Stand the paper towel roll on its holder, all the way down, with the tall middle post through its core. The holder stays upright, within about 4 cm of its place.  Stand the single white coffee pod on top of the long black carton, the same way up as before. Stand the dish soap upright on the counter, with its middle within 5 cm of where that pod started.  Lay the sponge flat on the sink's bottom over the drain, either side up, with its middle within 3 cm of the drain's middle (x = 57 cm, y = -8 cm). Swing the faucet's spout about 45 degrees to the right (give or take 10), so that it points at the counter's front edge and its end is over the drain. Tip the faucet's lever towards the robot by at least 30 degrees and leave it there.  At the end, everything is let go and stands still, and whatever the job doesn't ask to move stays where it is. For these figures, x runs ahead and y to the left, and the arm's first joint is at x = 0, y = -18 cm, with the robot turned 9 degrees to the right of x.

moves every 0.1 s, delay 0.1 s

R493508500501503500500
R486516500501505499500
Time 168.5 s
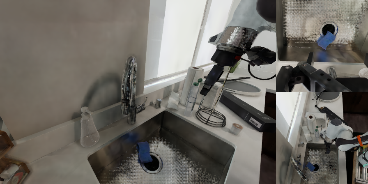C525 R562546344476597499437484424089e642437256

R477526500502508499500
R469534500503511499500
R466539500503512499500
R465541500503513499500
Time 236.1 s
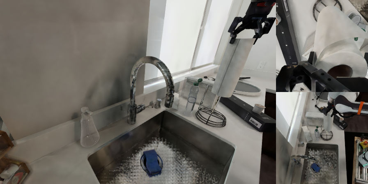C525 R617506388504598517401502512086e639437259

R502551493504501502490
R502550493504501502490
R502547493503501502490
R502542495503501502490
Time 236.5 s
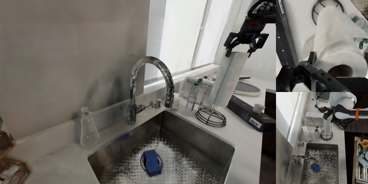C525 R617520388504598518401501512086e639437259

R502535496503501501490
R502529497503501501490
R502524497503501502490
R501518498503501502490
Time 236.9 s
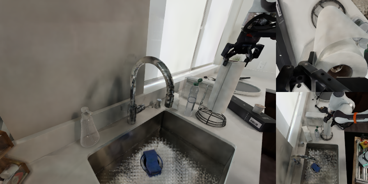C525 R617528387504598518401502511086e639437260

R502515498503501502490
R501513498503501502490
R502514497503501502490
R502514497503501502490
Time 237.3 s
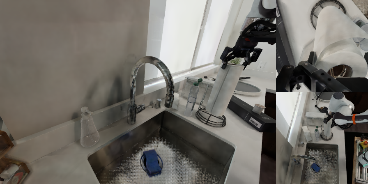C525 R617531387503598518401501511086e638437261

R502515497502501501490
R502513497502501501490
R501510498503501501490
R501507498503502502490
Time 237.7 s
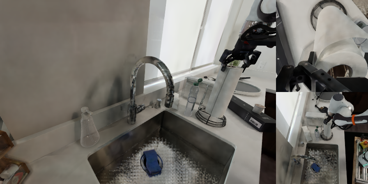C525 R617534387504598518401502511086e638437262

R501505498503502502490
R502504497503501502490
R502504497503501502490
R502503496
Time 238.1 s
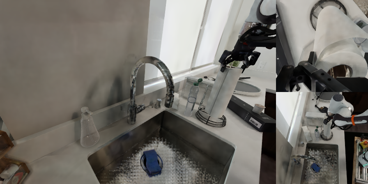C525 R618535388503598519401501512086e638437262

R501501495
R499500495
R499500496
R498500497
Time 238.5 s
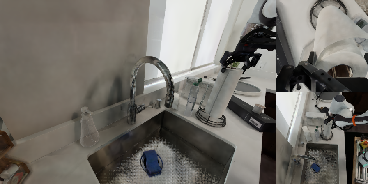C525 R618535387502598521401500513086e639437261

R498500498
R498500500
hold
hold
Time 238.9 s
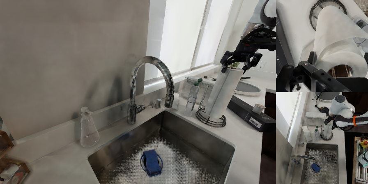C525 R618535386502598521401500512086e639437260

hold
R499500501499500500514
hold
hold
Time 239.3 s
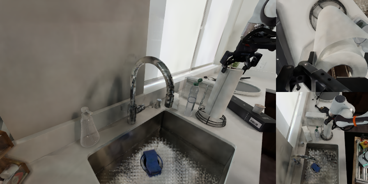C525 R618535386502598521401499512089e639437260

hold
hold
hold
hold
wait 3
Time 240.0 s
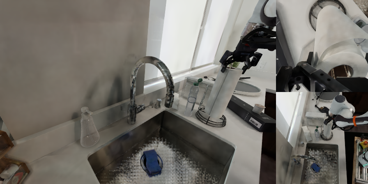C525 R618535387502598521401500512089e639437260

R500491498
R500482495
R496464491500502500500
R492449488500504501500
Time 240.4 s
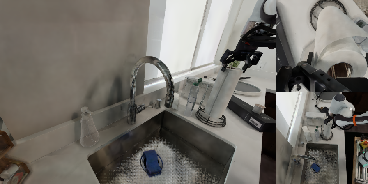C525 R618532387503598520401500513089e639437260

R483447491499511502494
R475452496498517503494
R469468504496522503491
R465482512495524504495
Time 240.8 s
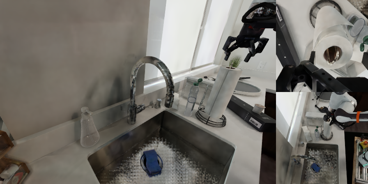C525 R614517385504598518404499527082e639437258

R464495519494525504491
R463503524494526504495
R463509526493526504492
R463512527493526505495
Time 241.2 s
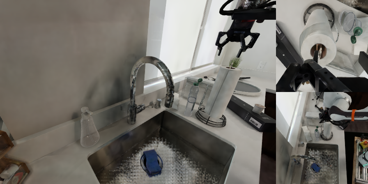C525 R604516391505599512416498554071e634438268

R463516526494526505492
R464520525494526505495
R467529521494525505492
R469535519494523505495
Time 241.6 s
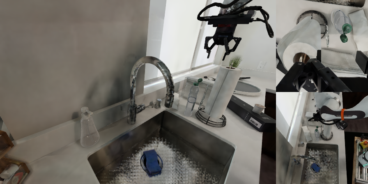C525 R596521397504600506430498572063e630440279

R474533515495519504500
R479533511497514503500
R483530509498511503500
R485526507500509504500
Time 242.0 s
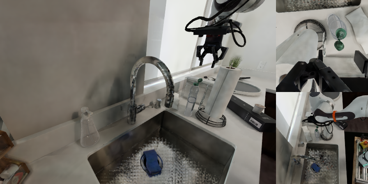C525 R591532400504600500443502582059e627443287

R486522507500507504500
R487518506501506504500
R489514505501504504500
R489512504502503504500
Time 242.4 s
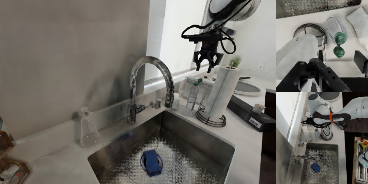C525 R590538401503600499448503585059e625444291

R490510504502503504500
R490510503502503504500
R490511502501503504500
R491512502501503503500
